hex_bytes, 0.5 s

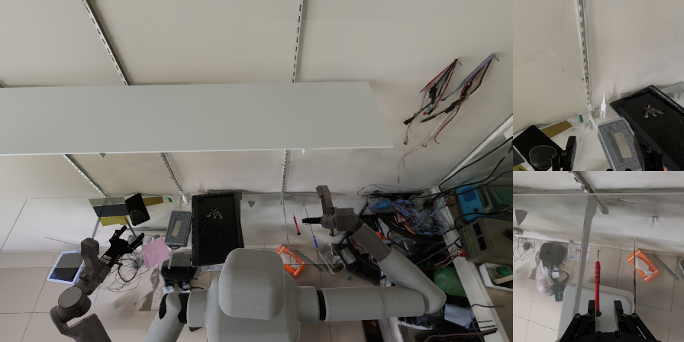R 222 1104 462, -37 87 33, 93 34 17, 22. L -459 930 344, 36 24 90, 93 -1 -37, 70. Camera 1182, 0 83 55, 100 0 0

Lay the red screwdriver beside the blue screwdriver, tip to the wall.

81C7FF7EA8168097FCAE7800800800800800800000
